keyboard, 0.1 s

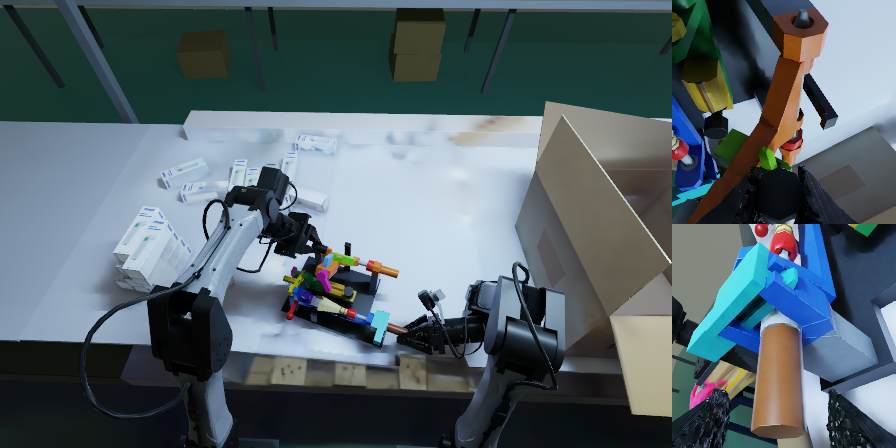R 151 794 298, -96 28 2, 23 76 61, 50. L -53 674 468, 58 80 14, 33 -38 86, 20. Camera 872, -1 78 62, 100 1 0

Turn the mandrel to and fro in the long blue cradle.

L> x20
